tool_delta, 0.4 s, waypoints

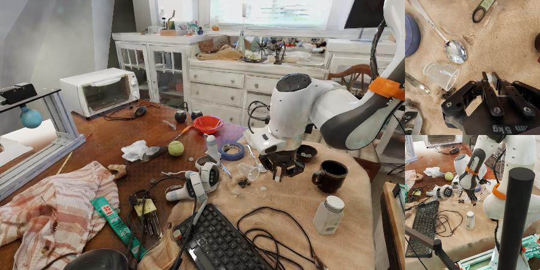R 242 461 498, 14 97 21, 85 0 -53, 17. Camera 506, -1 52 86, 100 1 0

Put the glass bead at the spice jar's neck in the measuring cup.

R669543512501500499483
